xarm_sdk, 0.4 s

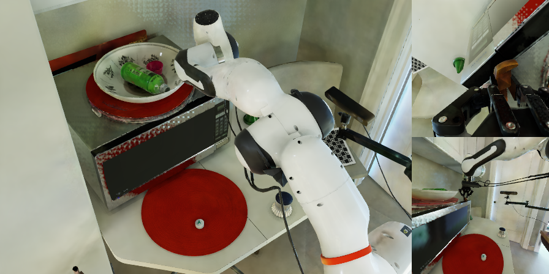R 821 -158 324, 24 -24 -94, 69 72 -1, 24. Camera -172 501 1237, 60 -38 -70, -53 -85 0
arm.set_servo_cartesian([821.3, -157.6, 323.5, -179.5, 19.8, 136.4])
arm.set_gripper_position(231)

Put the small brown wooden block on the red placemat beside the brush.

arm.set_servo_cartesian([819.0, -156.3, 337.9, -180.2, 19.9, 136.2])
arm.set_gripper_position(0)
